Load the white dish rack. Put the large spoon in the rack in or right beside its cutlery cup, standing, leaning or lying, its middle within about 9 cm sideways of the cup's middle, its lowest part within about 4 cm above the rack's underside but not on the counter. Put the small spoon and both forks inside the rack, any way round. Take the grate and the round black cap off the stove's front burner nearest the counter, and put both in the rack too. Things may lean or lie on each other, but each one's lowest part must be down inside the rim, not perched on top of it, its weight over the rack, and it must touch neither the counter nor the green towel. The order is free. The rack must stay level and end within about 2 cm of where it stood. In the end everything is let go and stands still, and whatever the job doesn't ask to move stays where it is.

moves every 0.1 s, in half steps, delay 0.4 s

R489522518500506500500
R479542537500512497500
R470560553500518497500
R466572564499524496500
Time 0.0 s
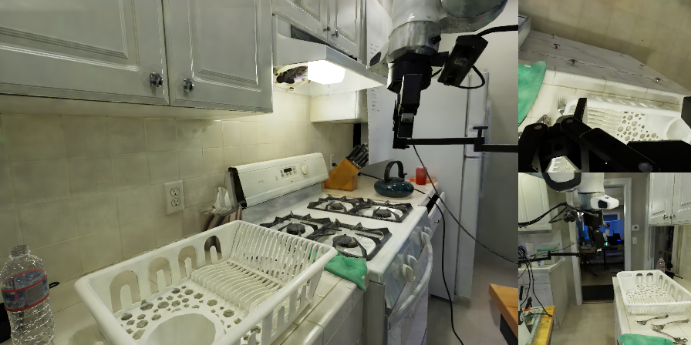C509 R566510369482596478461472412088e677436317

R463576570499526496500
R463572570499528496500
R461570568499530496500
R461566568497530497500
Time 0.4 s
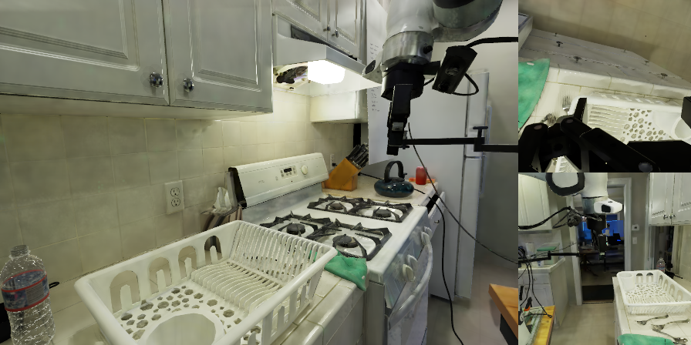C509 R563515373481596479457473414088e673435318

R460562570497530497500
R460560572497530497460
R458560577499530496460
R455560576499530496460
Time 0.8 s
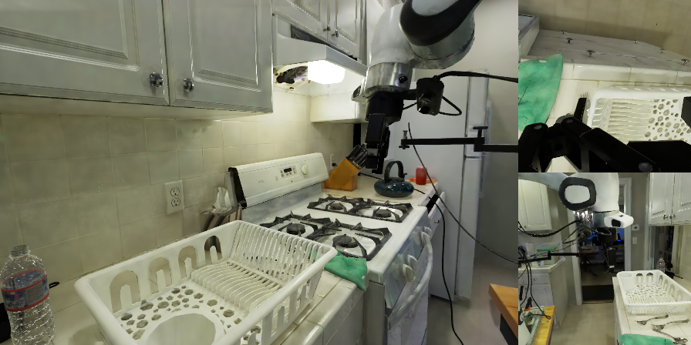C509 R558527382481597482447475419088e663432323

R454562578499530496460
R454562578497530497460
R455562579497530497464
R455564579499530496474
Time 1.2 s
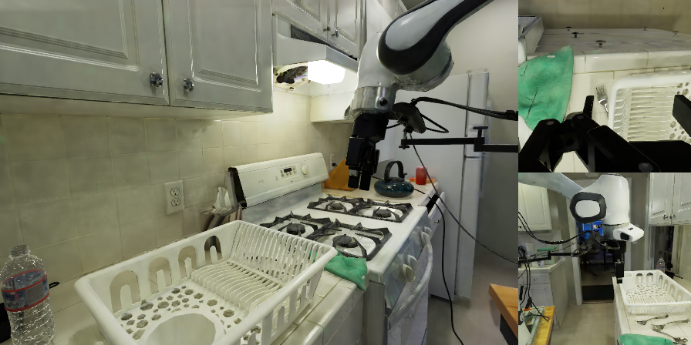C509 R554537390481597485436476427071e653431329

R455564579499530496483
R454564578499530496494
R454566578500530497500
R454566581500530497500
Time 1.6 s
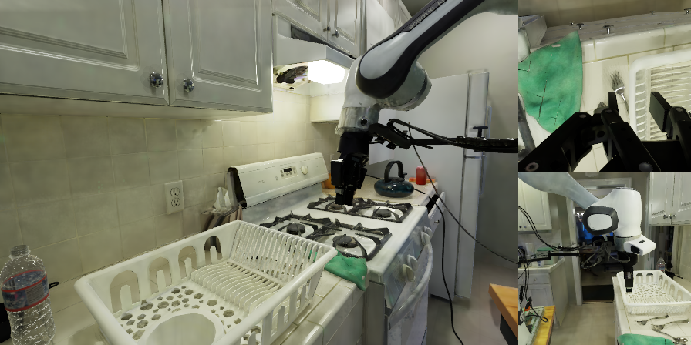C509 R549546399480597487427477436032e641431335

R454566578500528497500
R452568576499528496500
R450570576499530496500
R451570575500530497500
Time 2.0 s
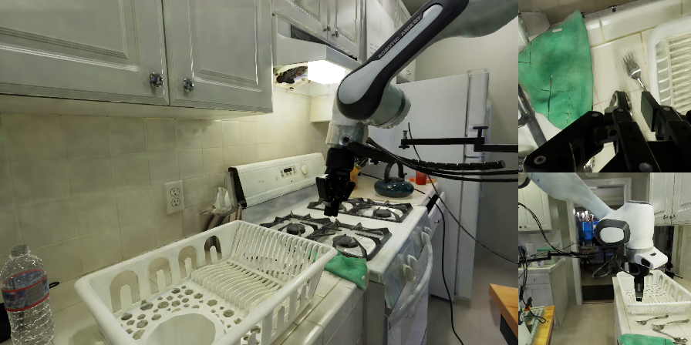C509 R544556408481598490418478447020e629434342

R447574570500530497500
R448578565500530497500
R449574558499528498500
R457556545499522498500
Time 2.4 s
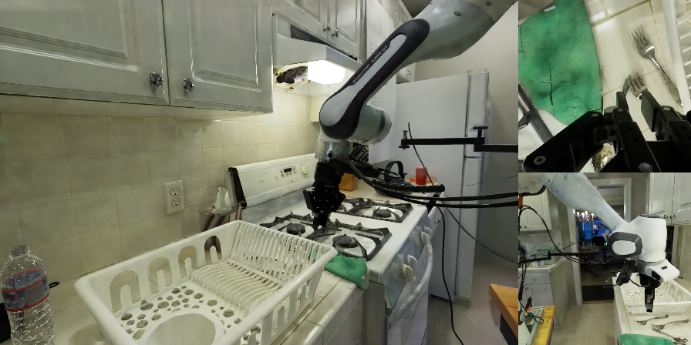C509 R538566417482598492412480457021e618440348

R464550534500518500500
R467542526500514500500
R469538519498514501500
R472534517498512501500
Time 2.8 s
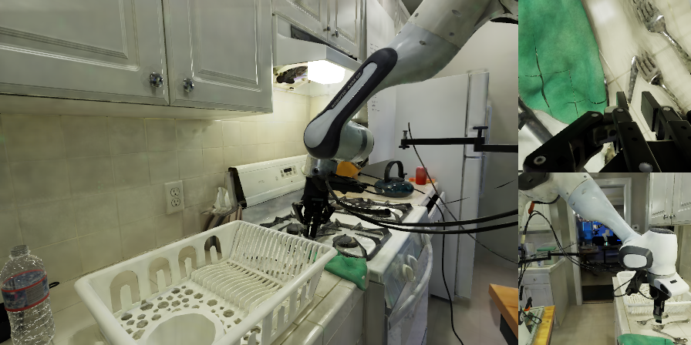C509 R533577424483598495407482469021e608446353

R475528514500510503500
R478524514500508503500
R479520513500508503500
R481518511500508503500
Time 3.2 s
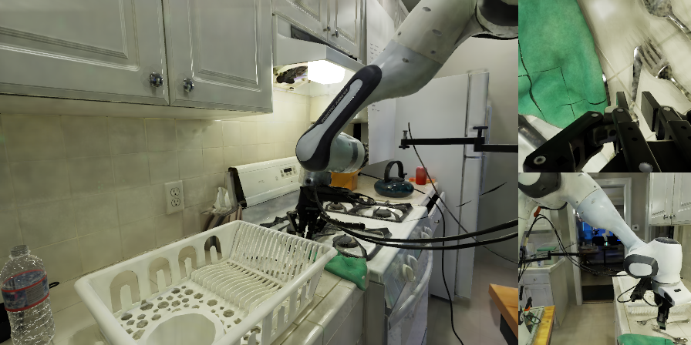C509 R530584427484599495405483474021e603451356

R481518511500508503500
R481516511498508501500
R482512510498508501500
R485506510500506503500
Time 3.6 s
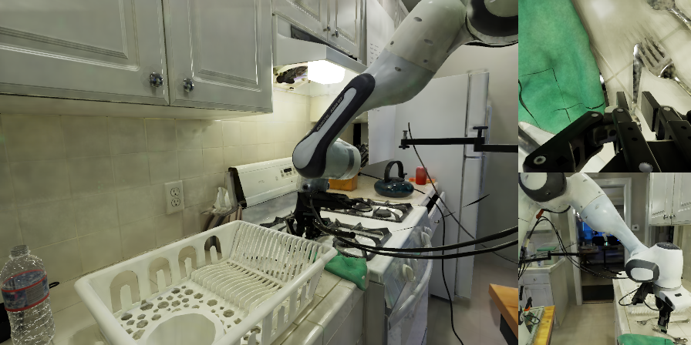C509 R529588428484599496404483477021e600454358

R487502509
R487500506
R488498505
R488498505
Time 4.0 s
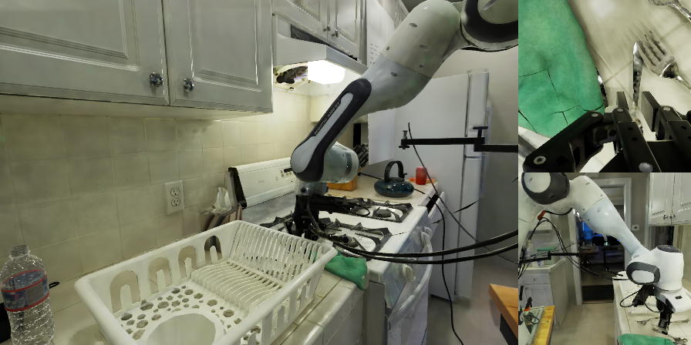C509 R528590428484599496404484478021e599456358

R491500505
R494500505
R498502504
hold
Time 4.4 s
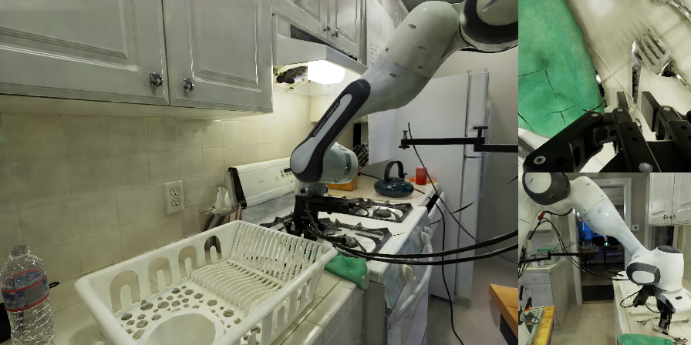C509 R527590428484599497404483479021e598456358

hold
hold
hold
hold
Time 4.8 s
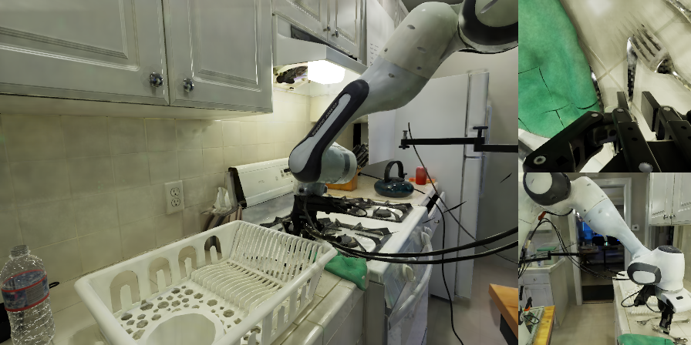C509 R526590429483598497404482480021e598456359

hold
R497510497500502500500
R493518495
R493526495
R495524497
R494522500
R496520501
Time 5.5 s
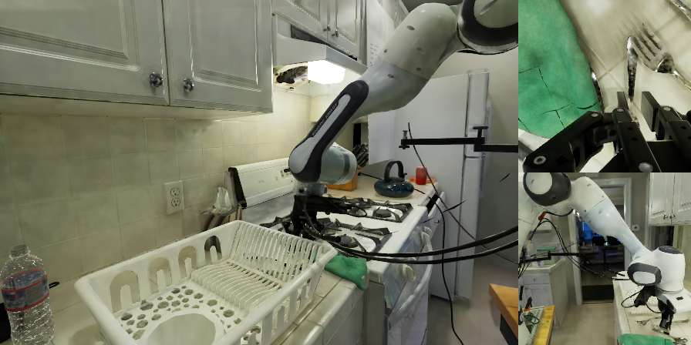C509 R526590429483598497403482481021e598457359

R496516501
R496516501
R497514503
R497512503
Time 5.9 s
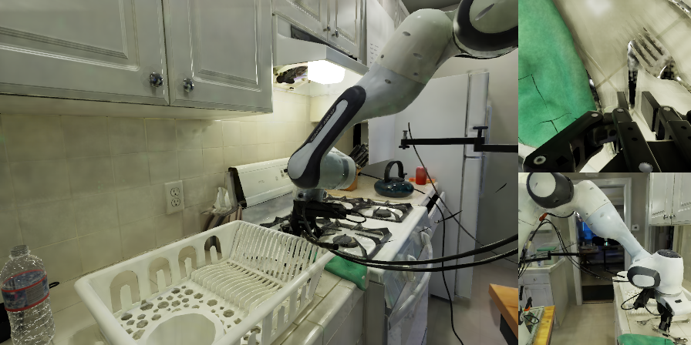C509 R525594428483598497403482481021e597458360

R497510503
R498508501500502500495
R498510501500500500495
R501510502500500497492
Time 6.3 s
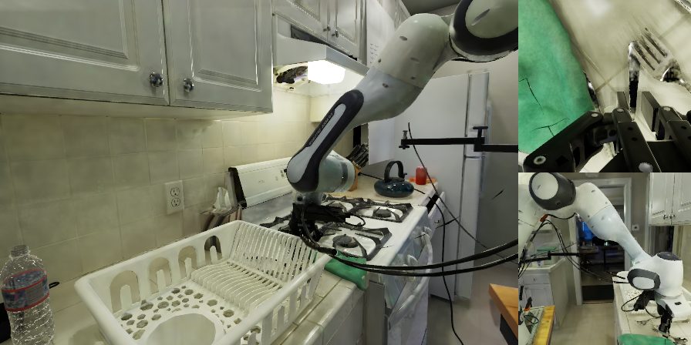C509 R525596428483598497403482482021e596460360

R500510500
R500510500
R500510500
R502510499500500497488
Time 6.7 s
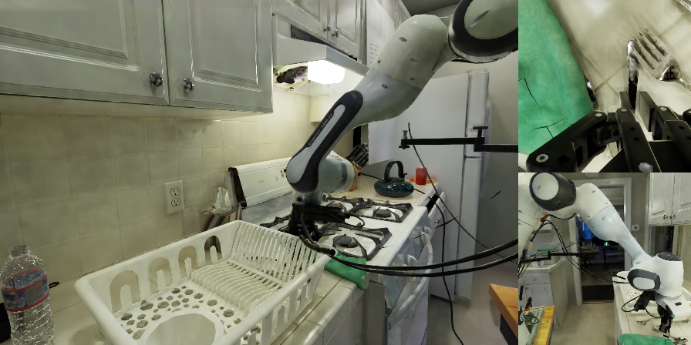C509 R525596428482598497403482482015e595460360

R503510500500500497488
R504510499500500497490
R506502498500500497494
R506502498500500497494
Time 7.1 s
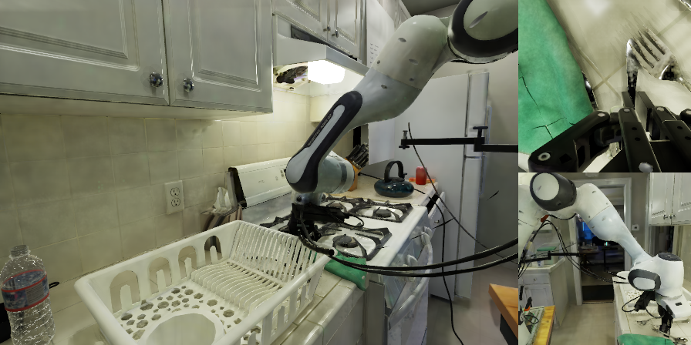C509 R524596428482598497403482482011e595460360

R506502498500500497494
R506502498
R506502498
R506502498
R506502498
R506502498
R506502498
R506502498
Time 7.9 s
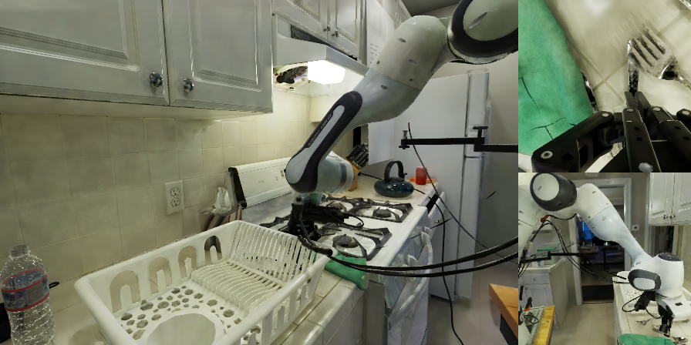C509 R524596428482598497403482483006e595460360

R506502498
R506502498
R506502498
R507496499498482501494
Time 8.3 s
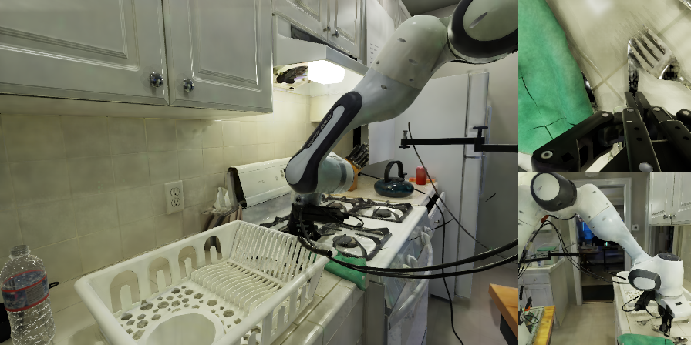C509 R524596428483599497403483482006e595460360

R510492502498466501494
R513486502497452503494
R515480505497446505494
R521438508497458505494
R526398512498472507494
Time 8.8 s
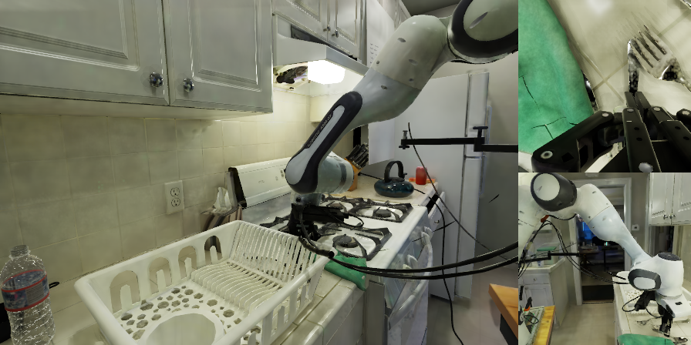C509 R524596428484599497404483479006e595460360

R514356507498480507494
R503324497499480508494
R496352490501484510494
R486354478502484509494
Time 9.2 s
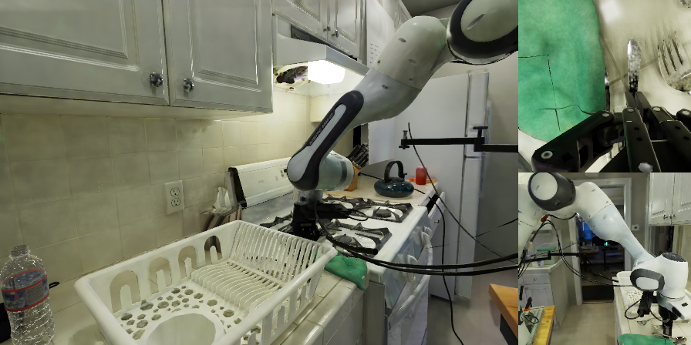C509 R528596429486599493410485460006e597459362

R479360467502484506494
R460370445502482506494
R440374428502484506494
R426404419504486507494
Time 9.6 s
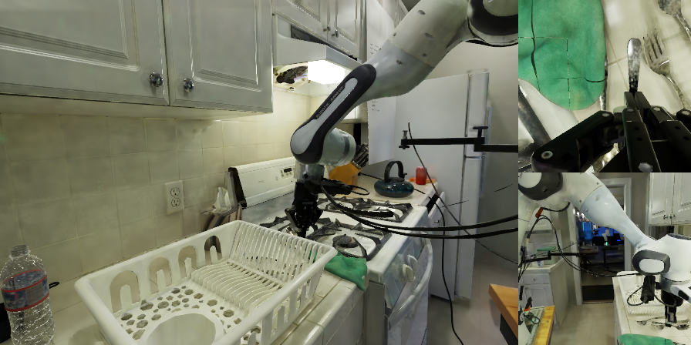C509 R529578430487599491413484454006e603452359

R422434417505488506494
R427458426504490505494
R430478429504492505494
R429486434504492507494
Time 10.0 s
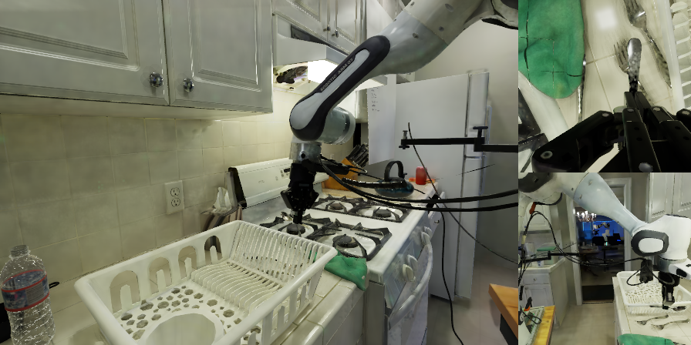C509 R524564423487599490417484447006e608447354

R427492441504492507494
R423498442505492509494
R417504445507492508494
R416504446507494508494
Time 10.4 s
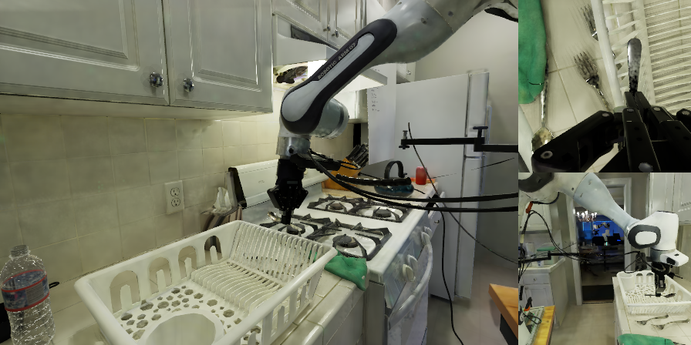C509 R515561411488599491419485443006e607446349

R412506445505494509494
R410508446506494510494
R410506449506492510494
R411508447506492510494
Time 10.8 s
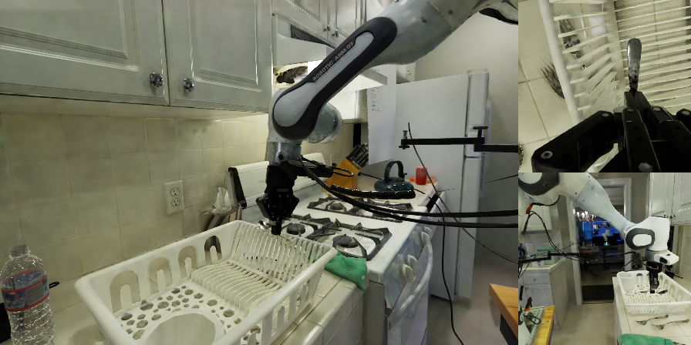C509 R507564400489599490422486439006e603447347

R409508444505492509494
R410508446505494509494
R407510446504494510494
R407512446505494512494
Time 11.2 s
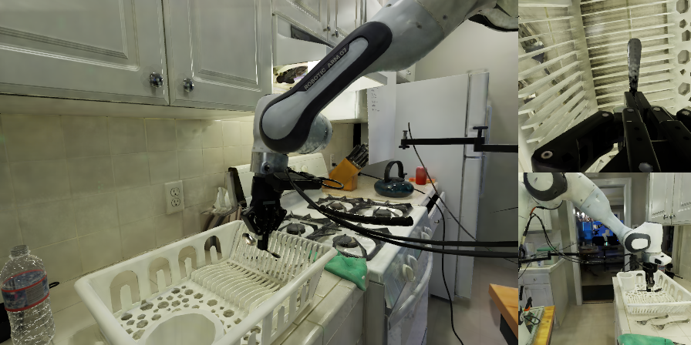C509 R498569391489599492424487436006e598450345

R409512447505492512494
R410516449504492510494
R410518449504492510494
R414518453504494510494
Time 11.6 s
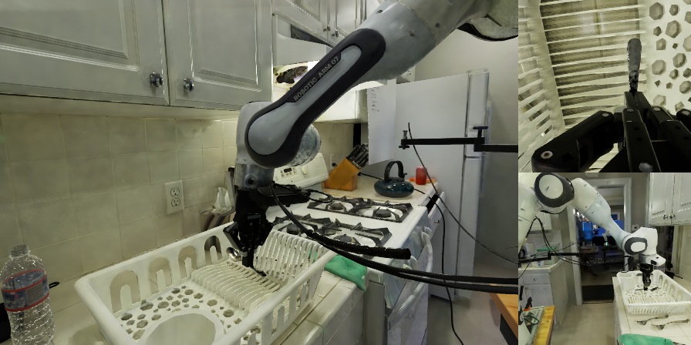C509 R490574381490599492427487433006e593454343

R427508468504496510494
R439510479504496510494
R448510489502496511494
R455510494501498510494
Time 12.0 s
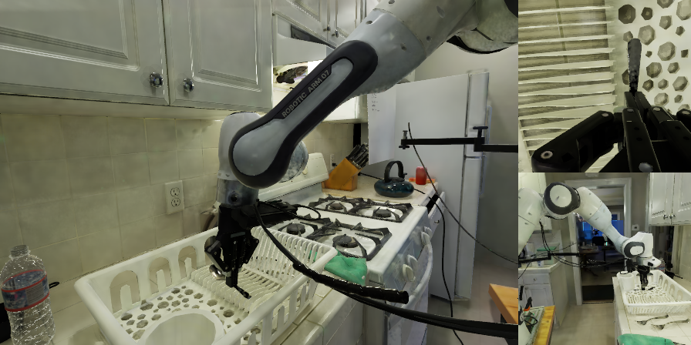C509 R481580372490599493429488430006e587460341

R459506496501498510494
R459500496501498510494
R458496494499498511494
R459492493499498511494
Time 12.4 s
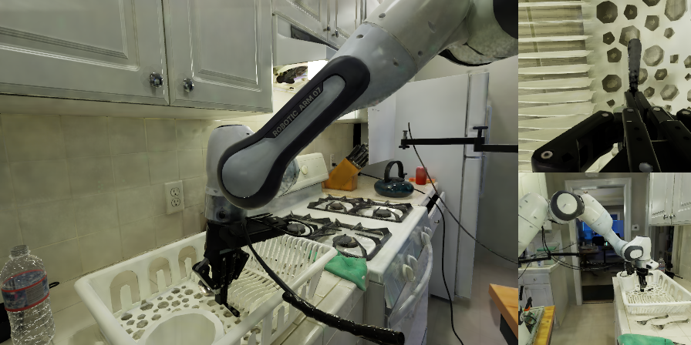C509 R477586368490599494431489429006e583465340

R459490493499498511494
R462490493499498511494
R463488495499498511494
R465484496499498511494
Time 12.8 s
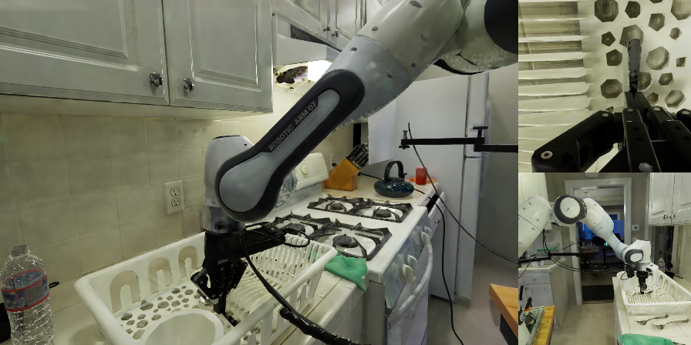C509 R476591368491599495431490428006e581468340

R465484496499498511494
R465484496499498511494
R465484496499498511494
R466484498499498511494
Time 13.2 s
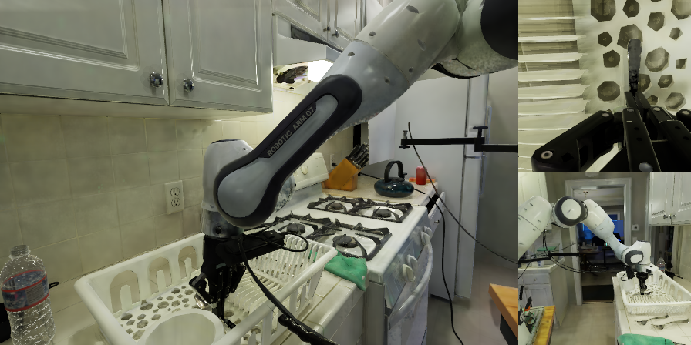C509 R475592367490599495431489428006e580469340

R468484496499498511494
R473484497499498508494
R483486499500500506494
R491488502
R497492503
R501494502
R503496500
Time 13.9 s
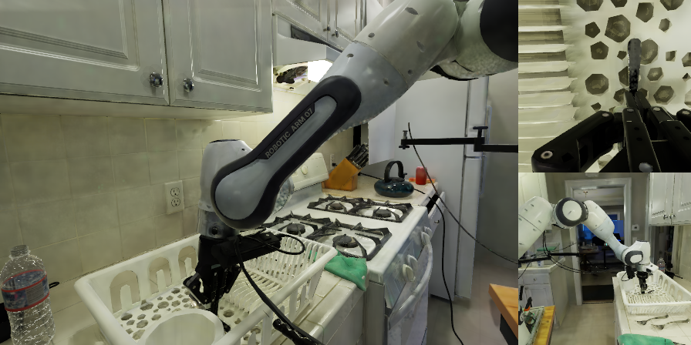C509 R472592366487599495432487427006e580470340

R504498499
R505498496
R505498496
R505498496
